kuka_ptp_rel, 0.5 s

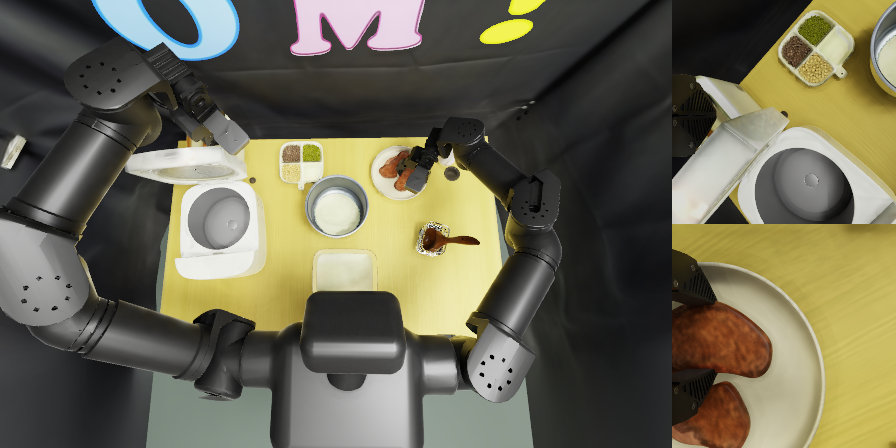R joints -89 -40 114 -63 6 -35 63, 517 -238 14, 0 1 -100, 47 89 1, 59. L joints 23 144 30 -87 28 -19 -80, 486 308 386, 19 18 -96, -71 70 0, 0. Camera 152 7 1029, 19 2 -98, 0 -100 -2

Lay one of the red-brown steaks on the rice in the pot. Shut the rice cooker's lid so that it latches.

R: PTP_REL {A1 -2.37, A2 -1.59, A3 -0.38, A4 -2.96, A5 -1.71, A6 0.73, A7 2.87}
R: GRIP(54.3)
L: PTP_REL {A1 -5.38, A2 -2.80, A3 -2.16, A4 -8.92, A5 -0.64, A6 3.95, A7 0.82}
